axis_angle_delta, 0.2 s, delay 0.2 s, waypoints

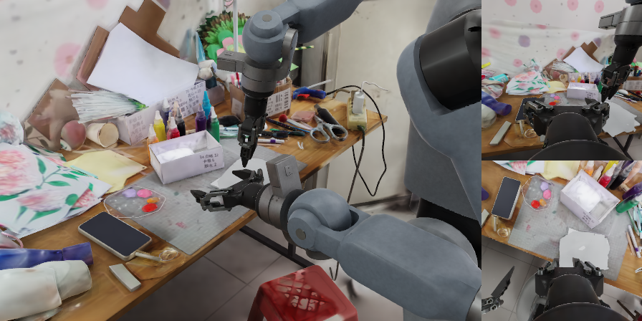R 458 48 111, 11 4 -99, 35 -94 0, 33. L 419 203 148, 95 -15 -27, -16 -99 0, 103. Camera -176 793 727, 56 -63 -54, -75 -66 0

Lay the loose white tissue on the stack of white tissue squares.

done
